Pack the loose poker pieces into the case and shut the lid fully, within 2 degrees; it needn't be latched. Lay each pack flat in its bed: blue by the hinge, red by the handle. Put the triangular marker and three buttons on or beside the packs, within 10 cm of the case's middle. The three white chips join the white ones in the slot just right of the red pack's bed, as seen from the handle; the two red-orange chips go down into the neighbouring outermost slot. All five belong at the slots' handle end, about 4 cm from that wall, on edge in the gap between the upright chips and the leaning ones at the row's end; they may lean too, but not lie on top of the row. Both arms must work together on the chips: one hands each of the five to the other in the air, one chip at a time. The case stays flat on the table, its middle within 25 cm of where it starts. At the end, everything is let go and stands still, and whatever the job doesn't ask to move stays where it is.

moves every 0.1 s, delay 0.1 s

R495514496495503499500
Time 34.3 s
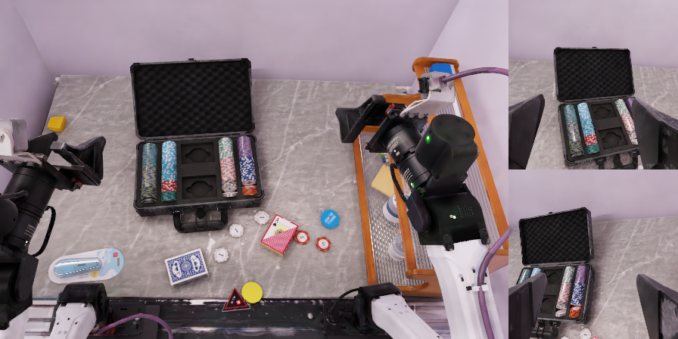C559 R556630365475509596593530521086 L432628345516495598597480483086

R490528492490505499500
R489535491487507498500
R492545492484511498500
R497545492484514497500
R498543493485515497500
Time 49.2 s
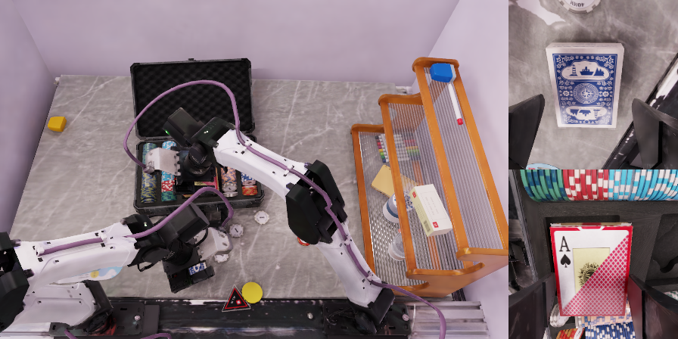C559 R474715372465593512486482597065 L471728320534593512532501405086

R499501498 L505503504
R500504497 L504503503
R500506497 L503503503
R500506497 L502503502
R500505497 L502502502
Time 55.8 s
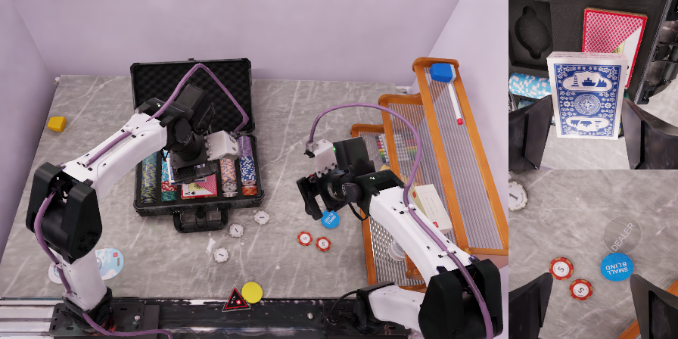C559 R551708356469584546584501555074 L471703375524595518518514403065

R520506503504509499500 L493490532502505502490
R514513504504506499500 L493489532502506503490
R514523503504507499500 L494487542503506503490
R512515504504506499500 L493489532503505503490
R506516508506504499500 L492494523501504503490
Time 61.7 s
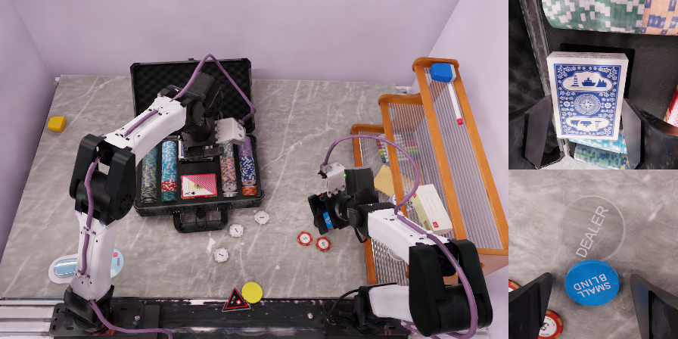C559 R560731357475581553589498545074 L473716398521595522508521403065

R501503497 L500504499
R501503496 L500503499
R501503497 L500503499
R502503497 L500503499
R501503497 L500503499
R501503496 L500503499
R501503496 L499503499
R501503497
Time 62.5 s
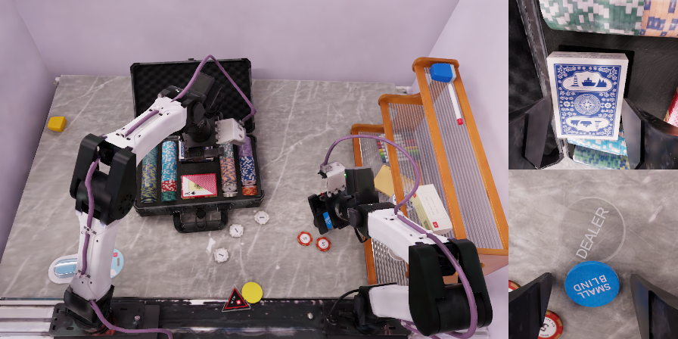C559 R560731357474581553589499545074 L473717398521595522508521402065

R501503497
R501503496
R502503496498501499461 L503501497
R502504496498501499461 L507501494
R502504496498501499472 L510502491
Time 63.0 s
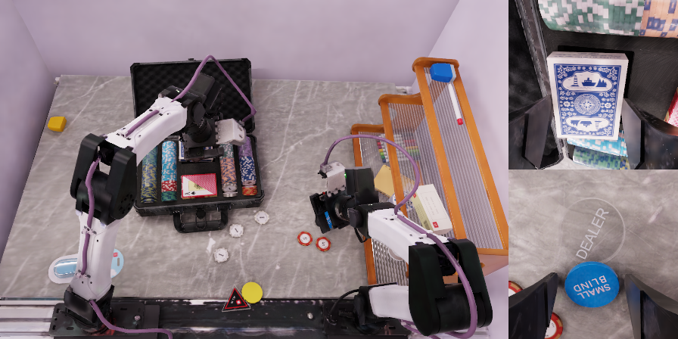C559 R560731358474581553589499545056 L473717398521595522508521402065

R502504495498501498487 L513502488
R502504495498501498487 L510503490496499499490
R502504495498501499487 L507503492492498497490
R502498495 L507505493488498496490
R502493495 L506507493484499494490
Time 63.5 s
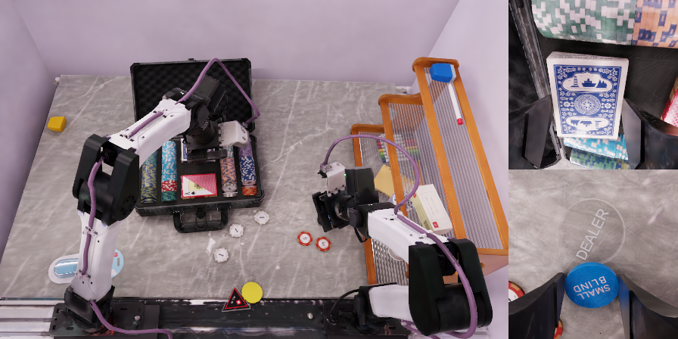C559 R560731358474581553589499545049 L475718397519596521508520402065

R502488495 L506507494484499492490
R502484495 L507508493484499490490
R501478498 L506506494488500488490
R501473503 L505505494491501487490
R500468508503501499490 L504502496494501487490
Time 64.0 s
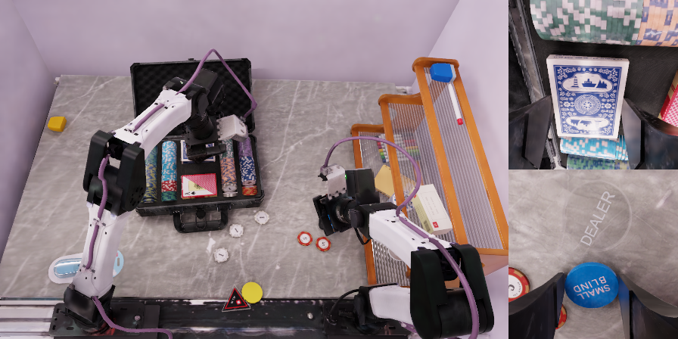C559 R560730354475584549589500545049 L475719397523597509511507401065

R499465511505501500490 L502501497496502489490
R499466511505501500490 L502501497497502491518
R498468510505501500490 L502501497498502494518
R497469509504500500490 L502501497498502496516
R497469510504500500490 L502502492496502497500
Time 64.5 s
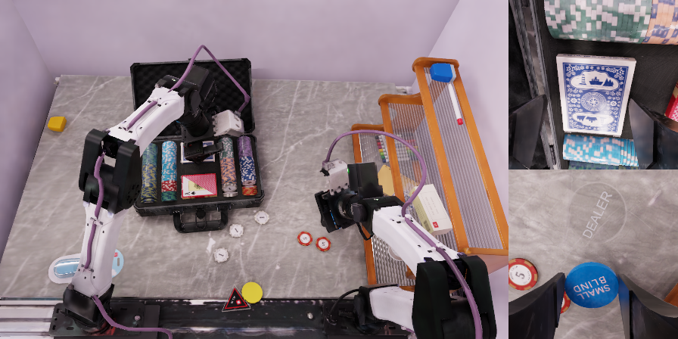C559 R561725354475584548589500545049 L474719399531595509512505401081

R496467510505500500490 L503502491496502497500
R496467510505500500490 L503502491496502497500
R495467509506499500490 L503487488496501497500
R495468509505499500490 L504473485496501498500
R496472509505500500490 L503470486497500498500
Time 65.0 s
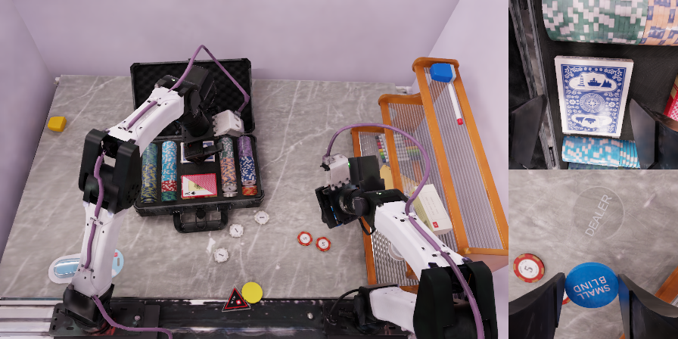C559 R560720354475585547589500546049 L475719397532595506512503401082

R495472509505500500490 L507461482500498499500
R495472509506499500490 L512456476502496499500
R493471510506499500490 L517457465502494500500
R492471511506499500490 L518461457503492501500
R493472511506499500490 L514470460503490502500
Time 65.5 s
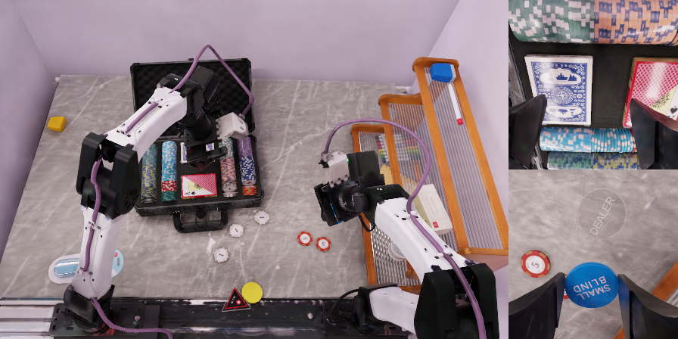C559 R559716354475585546588500548049 L479713388532595501512498401082

R493474510506499501490 L512479464503488502500
R494476509505499501490 L513484469505487502500
R493476509505499501490 L514486469505487502500
R493476509505499501490 L510485482507489501500
R493476510505499501490 L513483482507489501495
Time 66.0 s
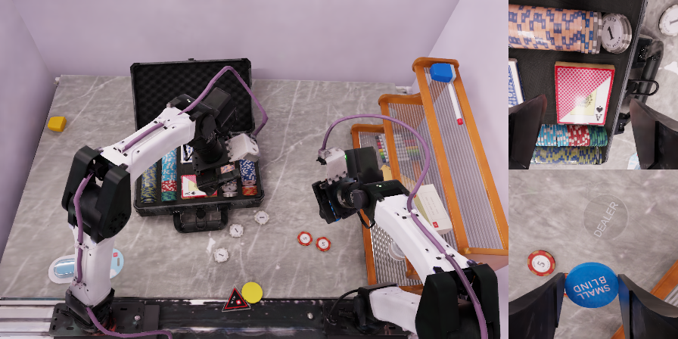C559 R557714355474585546587500549049 L483711370528596499518494402082

R493477509505499500490 L513484480507488501495
R492477509505499500490 L513486472506487501500
R493479509505499500490 L511485480507489501500
R494479509504500501490 L513484479507489500500
R494479510504500501490 L514485480507488500500
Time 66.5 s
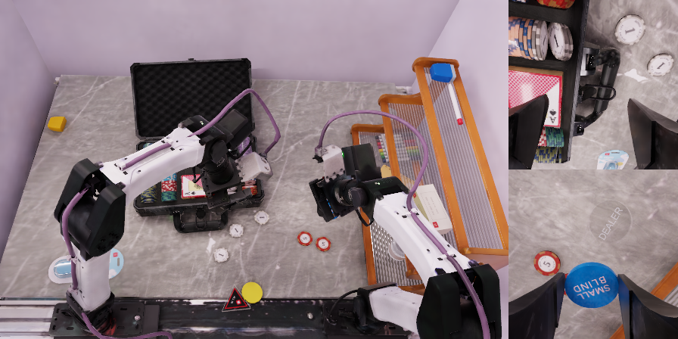C559 R555711355473585546586499552049 L490710356525597501525494403078

R493478510504500501490 L514488472506487501500
R493479509505500500490 L511487480506489500500
R492480509505499500490 L513486479506489499500
R492481509504499500490 L513486478506487499500
R491480510504499501490 L515487472506486500500
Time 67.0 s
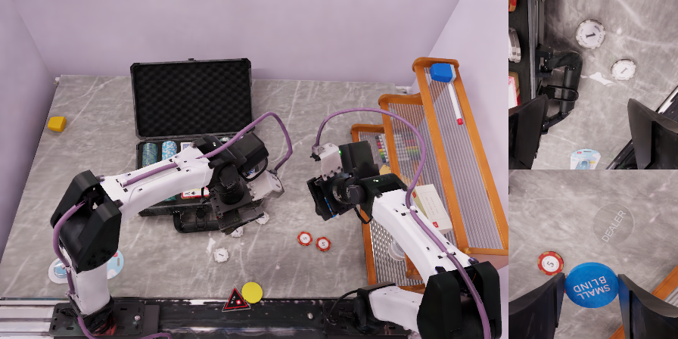C559 R554710355473585545584499554049 L494710344522598502533495406078

R492480510505500501490 L513487478506489500500
R491480509505499501490 L514487478506489499495
R491480509505499501490 L513488477506487499495
R490479510504499501490 L514489472506486500500
R492480510504499501490 L513488479506489499500
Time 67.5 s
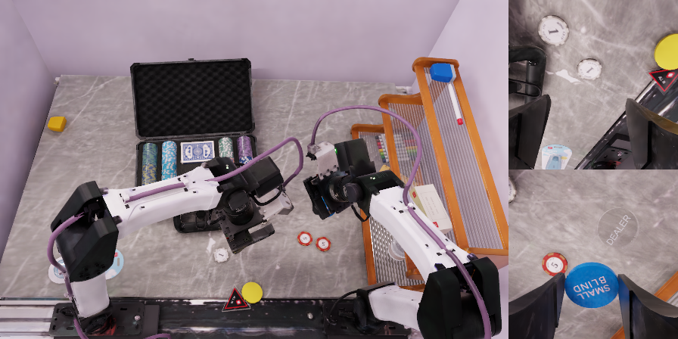C559 R552709356472585544583499556049 L499710331518598504540496408074

R488480510504498501490 L514488477505489499500
R486479510504497500490 L513488477505487499500
R482478510504496500490 L514488471505486500500
R485478510505497500490 L512488477505489500500
R476480512504494500490 L512492479505489500500
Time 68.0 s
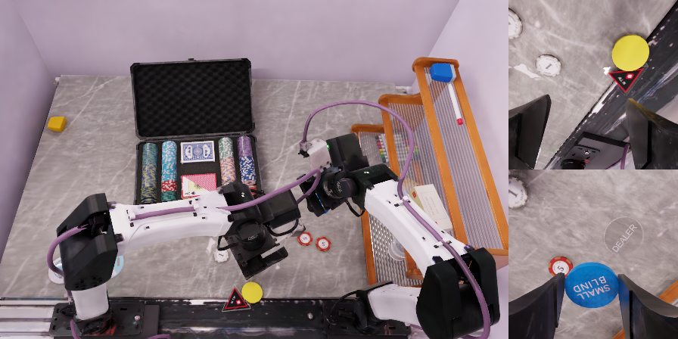C559 R548708357470586542580499560049 L505710316516599504546496411073

R466482513503490499490 L513496482505488500500
R459482515503487499490 L515498483505487500500
R455482516503486499490 L514509485505489500500
R456482515503485499490 L513518491505491500500
R457481516503486499490 L512522499505491499500
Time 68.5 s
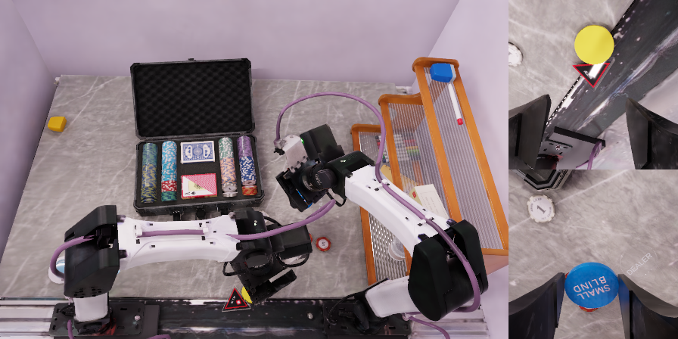C559 R535708360467588535570498571049 L508712305513599504552497415073

R455482515503485499490 L509531505505493498500
R454483513503484499490 L509537507506494498500
R455483512502484499490 L509538509506495497500
R453484511502483499490 L512525510506496496500
R452483510501483500490 L513511510506497496500
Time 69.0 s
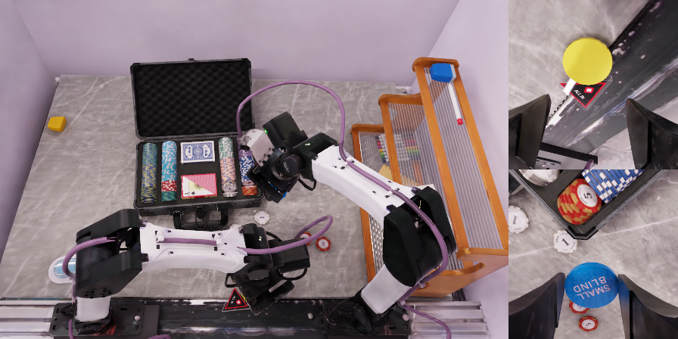C559 R519707365464589527555496584049 L507725303510599504556498417073

R454483509501483500490 L513500510506497495500
R453484507500482500490 L511497510506497496500
R453484506500482500490 L509497509506497497500
R455484505499482500490 L507497509506497498500
R454485504499482500490 L506497508505498498500
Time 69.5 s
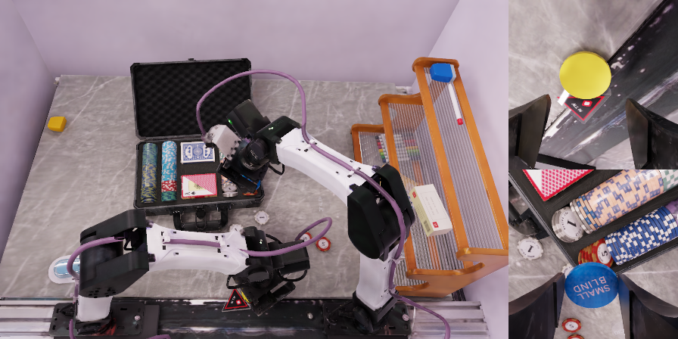C559 R502707369463591519536496593049 L509727304513599506557498418073

R454485503498481499490 L506497506504498498500
R457485502498482499490 L505497504
R462489499498484499490 L504497502
R471493495497486499490 L504497501
R478494494497488499490 L503498500
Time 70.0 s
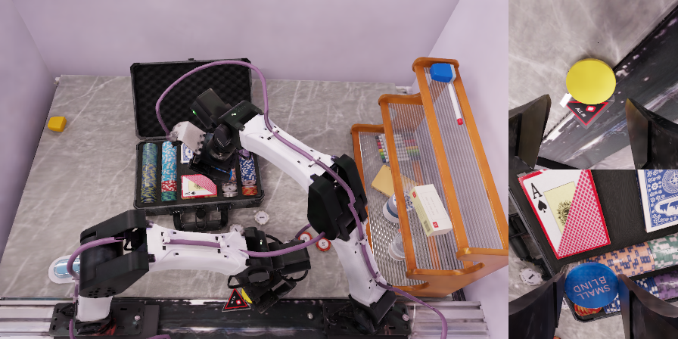C559 R485708374462592510516496599049 L510727306513599511558501419073

R484492494498491500490 L502498500
R490494493499494501490
R494495492499496501490
R494495493500497502490
R494497494500498502490
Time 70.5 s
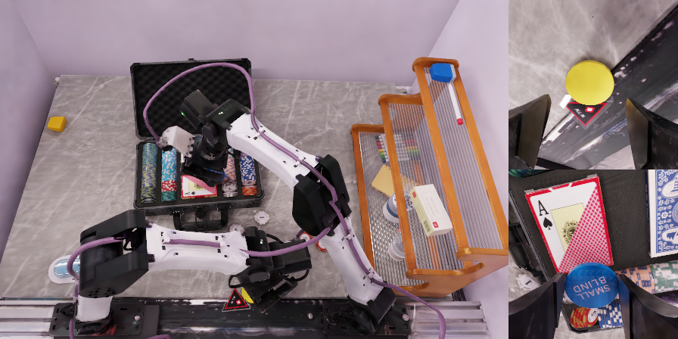C559 R481711374464593505509498600049 L511727306514598511559501419073

R494500494499498502490
R492499496500498503490
R491499497501498504490
R491499497501498504490
R492496497501499504490
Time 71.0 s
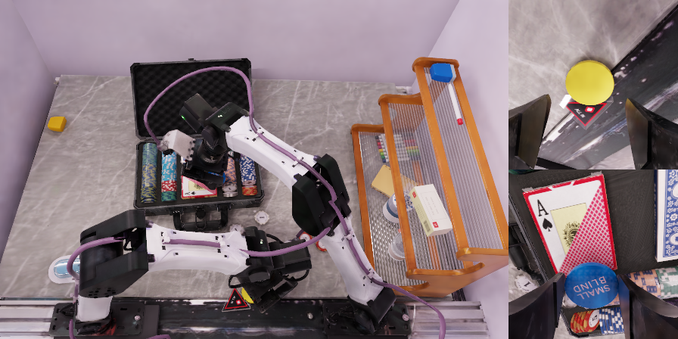C559 R481714373465594504508499600049 L511727306514598511559500419073

R490490498501499504490
R490487498501499505490
R491487497501499504490
R490487497501499504490
R491487498501499504490
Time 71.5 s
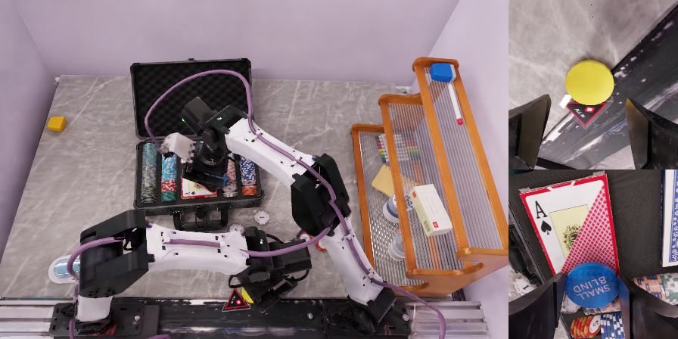C559 R481716373465594503507499600049 L511727306514598511559500419073

R493487499501499504490
R495488501502500503490
R498490503
R499491503
R499492503
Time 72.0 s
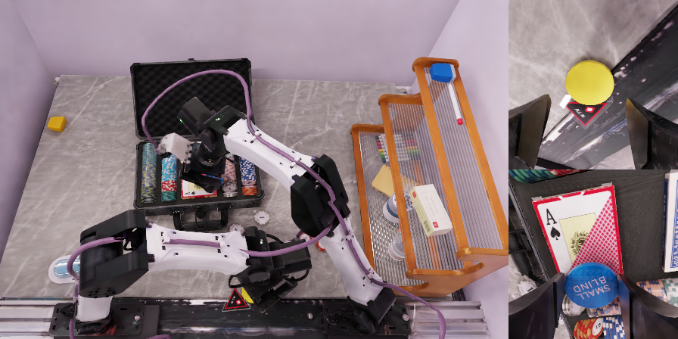C559 R479714372463593503506500600049 L511727306514598511559500419073

R500494502
R501495501
R501496501
R501496501
R501496501
R501497501
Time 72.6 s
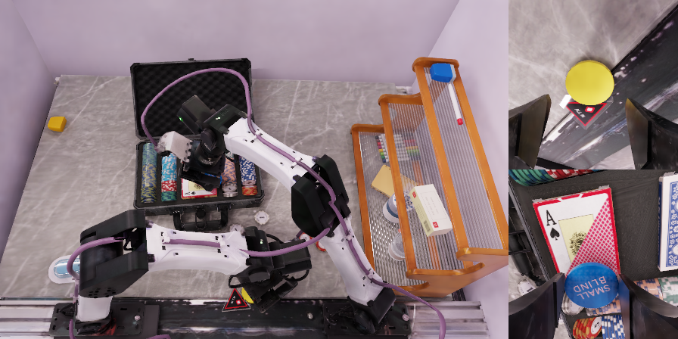C559 R479713372462593503506499600049 L511727306514598511559500419073

hold
hold
R501502500
R501502500
R501502500
R501502500
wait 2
R499508499 L502508501500503500500
R497514499499501500490 L504516502500505500500
R497519499 L504519502500505500500
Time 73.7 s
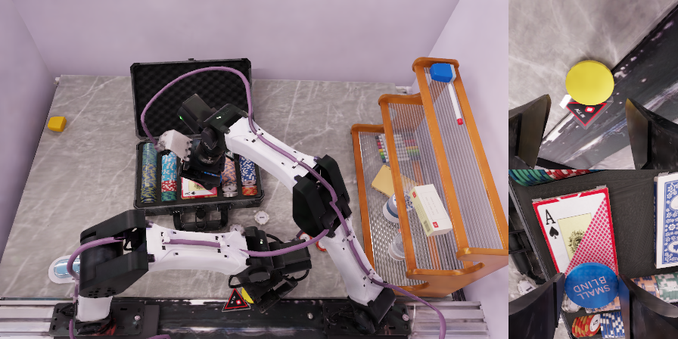C559 R479712373462592505506497600049 L511727306515598511558500419073

R498522498 L503522501499504501500
R499518498498501499514 L499523500499503502500
R499514497499500499513 L498522499499502503500
R499511497499500499511 L497518499499502502461
R500511496 L498515499499501502461
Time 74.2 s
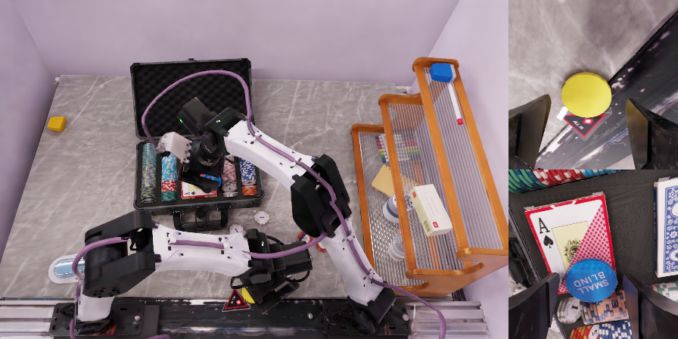C559 R478715374461592506507497600061 L512730306516598511556500417068

R505496496 L497513499499502502472
R510481495498500500500 L496512500499501503500
R510479495 L496512499499501503500
R521472495498499502500 L496512499499501503500
R529468495499498504500 L496511500500501503500
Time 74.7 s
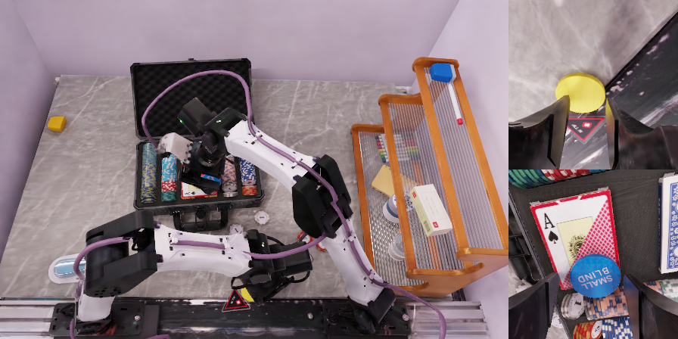C559 R479714372461592505507497600061 L513731306517598510555499417035

R541475494498498506500 L497493500
R547486494498497507500 L496477500
R545495495498496508500 L496463500
R540502497499494509507 L496452503
R537504497500493510507 L498445506
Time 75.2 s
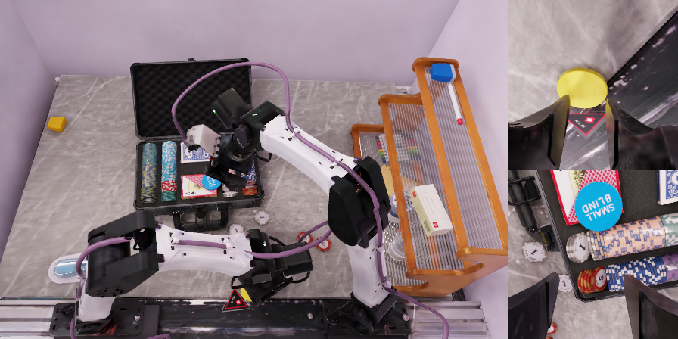C559 R496705370457590506509498600062 L511729306513599509555501416035

R538504497500493511505 L496441507
R524502498500493509500 L495451507501500497500
R524500499501493510500 L491455512501499497500
R525502498501493510500 L488459515501499497500
R536506493499493510500 L486457519501499497500
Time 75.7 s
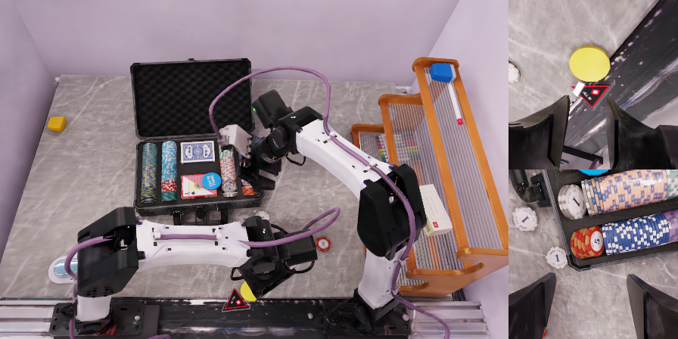C559 R510704370449586506507497600067 L510718308512599510554501416035

R528504495499494508500 L492461516502500495500
R527502496499493509505 L490463519502500494500
R527503494499492509505 L486467522502501494500
R536506490498492510500 L482469529502501494500
R529506491497494508500 L485473523502500495500
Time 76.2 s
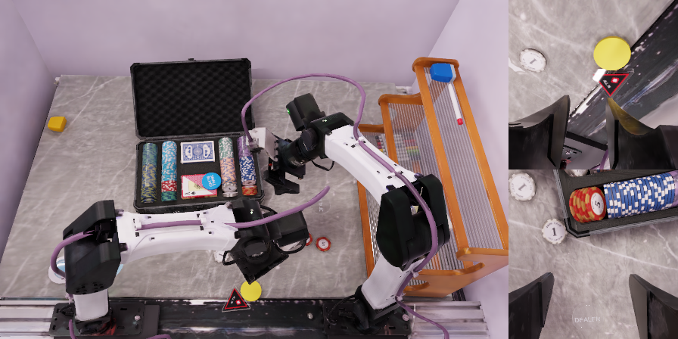C559 R524704369443582506505496600072 L506711315514598510554501416035

R529504488497493508500 L481478524503501496500
R528505485497491509500 L478484525502502497500
R536507482495491510500 L472487533503502496500
R529506484495493509500 L479486528503501496500
R525507484495493509505 L481485529504502494500
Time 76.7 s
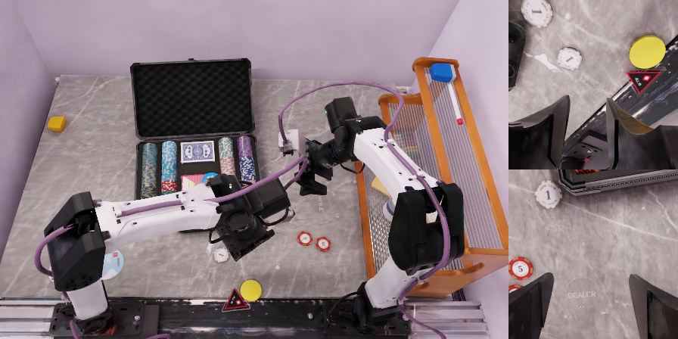C559 R539705370437578507504494600072 L498708326516598512555501417035

R522509482495492510505 L484485530504503493500
R526512480495492511500 L480486535504503492500
R525520483494494510500 L476486542504502492500
R516528483494494509500 L477486542505503492500
R506534483493494508500 L479486540505504492500
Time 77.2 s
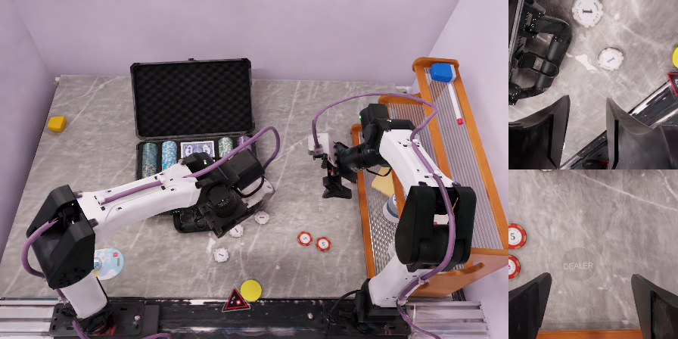C559 R552706369433574508502491600077 L489708339518597513555501417035

R500542485492495508500 L479486539506505492500
R497545490494496507500 L479486539506505492500
R496547494495497507500 L478486539506505492500
R495535496496498506500 L479486540506504492500
R495522497497499506500 L479486541506504493500
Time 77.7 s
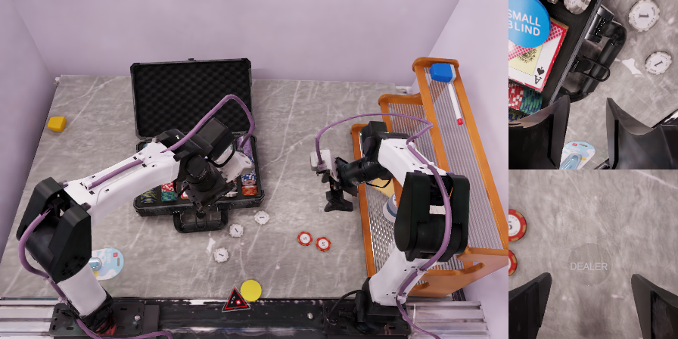C559 R554719366432573502497495600077 L479707354523596515554501416035

R495511497497499506500 L481486541506504493500
R495508494496499506500 L491487532505504494500
R495508491494499506500 L494491530505504494500
R495508490494499506500 L496494526504504494500
R495508490494500505500 L495495527504503494500
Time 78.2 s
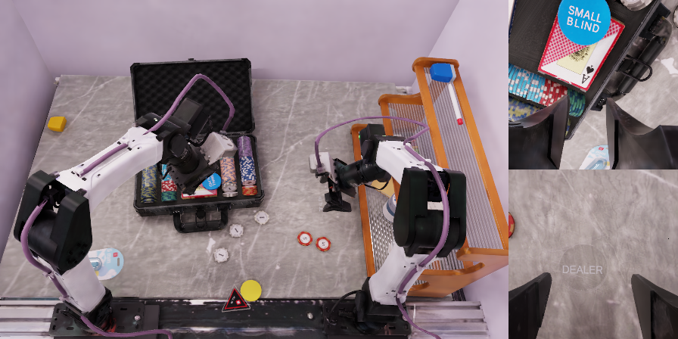C559 R554722367431572503497493600077 L471708365526595517553501415035

R496506491495500504500 L496494525505502494500
R497502493496500502500 L501495520505502495500
R499500496 L505496514505502495500
R500499498 L506499511504501496500
L504502509503500496500
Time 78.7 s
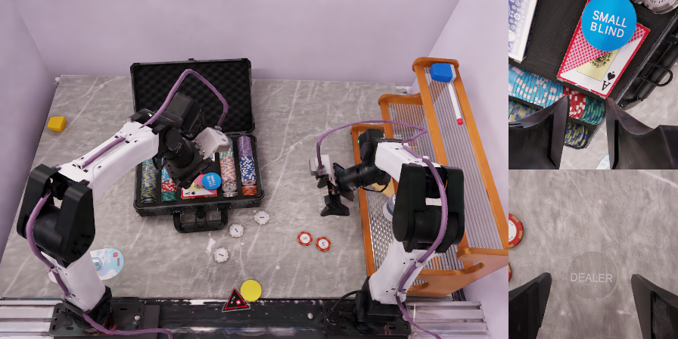C559 R553724365428569499497498600077 L469710370528594518551501414035

L503505506502500497500
L502506504501500497500
R501500502 L501506505501500497500
R501500502 L501503505501499497500
R501500502 L501500505501499497500
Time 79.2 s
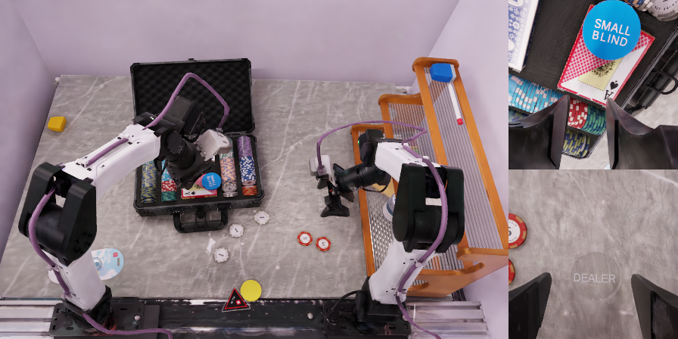C559 R553724364428569499497499600077 L469713371529594519550502413035

R501499502 L501497504501499497500
R501499502 L502496504501499497500
R501499502 L501497503
R501499502 L501497503
R501499502 L501497502
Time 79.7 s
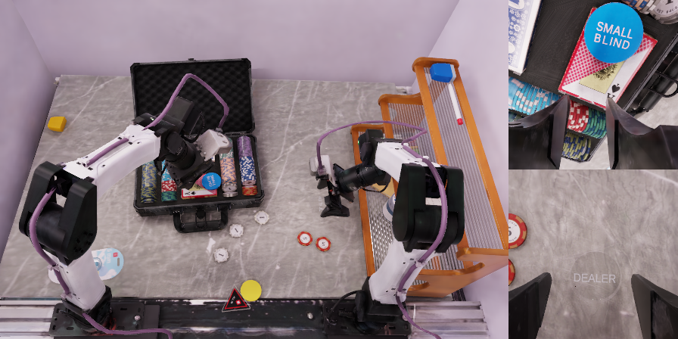C559 R553724364428569498497499600077 L469713371530593519550501414035

R501499502 L501497501
R501499502 L501497500
L501497500
L500498500
L500498500
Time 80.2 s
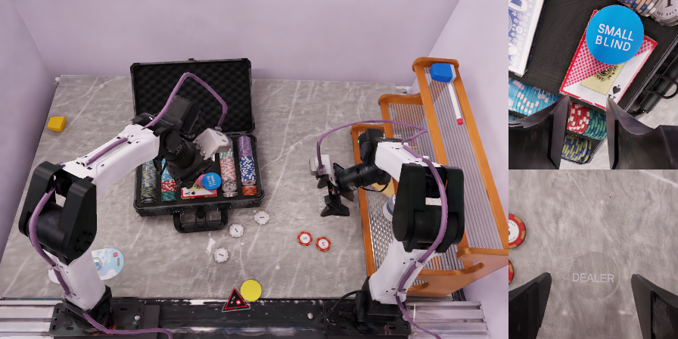C559 R553724365428569499497498600077 L470713372531593519551501414035

L500498501
L500498500
L500498500
L500498500
L500498500
L500498501
L500498500
L500498500
L500498500
L500498500
L500498501
L500498500
L500498501
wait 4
R500511501 L504487493
R501522501 L508475486
R501522501 L508475487
R501521498 L515479478500500501507
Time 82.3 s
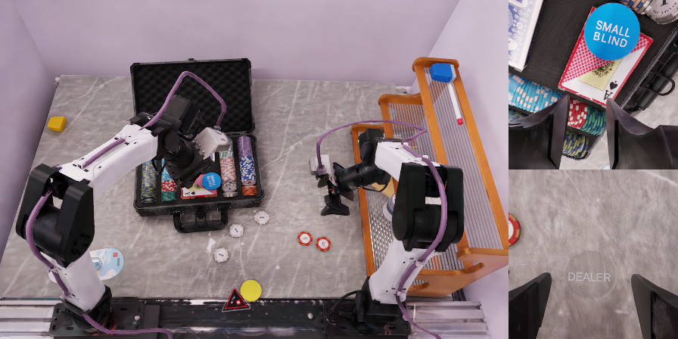C559 R553725366428570500497497600077 L470710370532593520552500414035

R500517495 L520490470499500502507
R500514495 L523498460498499504505
R499515493 L524503455497498504506
R499515492 L521506455497497505506
R499515491 L520507458497496505505
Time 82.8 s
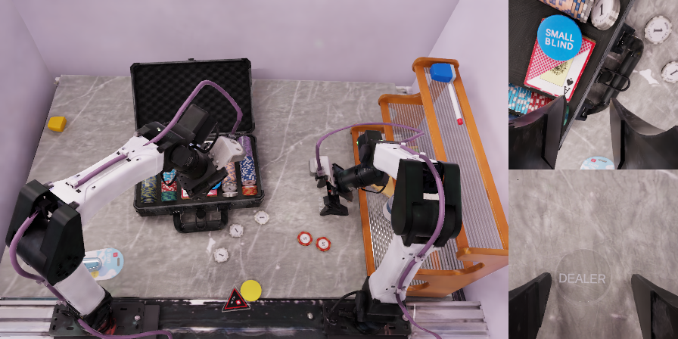C559 R553728367428570501497496600077 L480704359534592520549501413044

R499514492 L512508470498495505500
R499512492497500501466 L513508470498495504506
R499511491497500501466 L514507468498495504506
R499510491497500501475 L518507463499496504500
R499510491497500501487 L516505469499497504500
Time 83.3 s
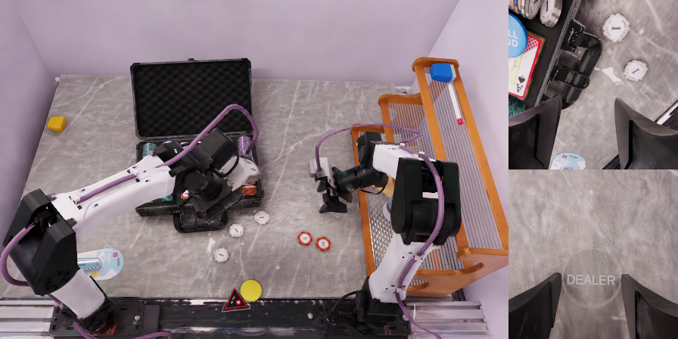C559 R553729367428570501497496600056 L487705346532593518551499414052

R499510491497500501487 L515506469500496504506
R499510491497499501487 L514506470500495504506
R499510491 L517507465500495505505
R499510491497499499490 L513507470500497504500
R499510491497499499490 L513507471500496505506
